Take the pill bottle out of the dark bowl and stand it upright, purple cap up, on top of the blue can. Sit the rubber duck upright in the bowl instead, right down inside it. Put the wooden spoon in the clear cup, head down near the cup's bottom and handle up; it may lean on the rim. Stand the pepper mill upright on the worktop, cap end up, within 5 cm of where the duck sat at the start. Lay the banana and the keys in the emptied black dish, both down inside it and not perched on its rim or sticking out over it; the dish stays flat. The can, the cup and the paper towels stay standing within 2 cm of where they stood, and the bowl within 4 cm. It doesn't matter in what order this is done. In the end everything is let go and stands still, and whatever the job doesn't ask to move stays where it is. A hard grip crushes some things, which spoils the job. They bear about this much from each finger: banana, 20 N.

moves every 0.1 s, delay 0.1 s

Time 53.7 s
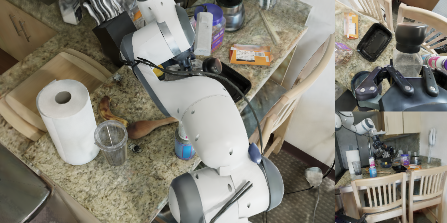C554 R522717441538592508488513402056e530662321

R484488462501499491490
R484489460502499491490
R485490458502499490490
R483491453502498488490
R487492461502498490490
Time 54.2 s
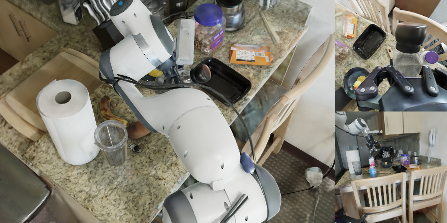C554 R514714429546588509492514401056e527659313

R487493458502498490490
R489494455502498489490
R488496451502498487490
R492496460503499490490
R492498458503498489490
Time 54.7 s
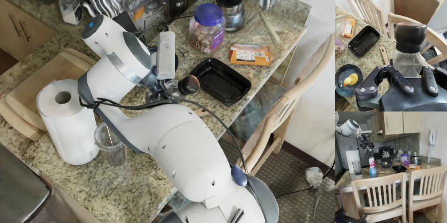C554 R506713417555583510498514401056e525657304

R493499455503498488490
R492501450502498487490
R495500460503498489490
R496502459503498488490
R498504457503498487490
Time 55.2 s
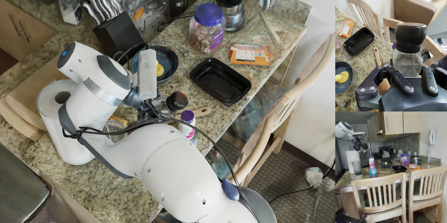C554 R500715405562577512502513401056e523655297

R497508451502498486490
R499505461503498489490
R500506460503498488490
R501508459503498487490
R501511455502498485490
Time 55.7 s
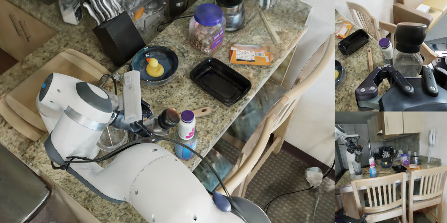C554 R496719390571569513507512401056e522655291

R502508464503498488490
R502511465503498487490
R502513464503498485490
R501517460502499483490
R501513469502499487490
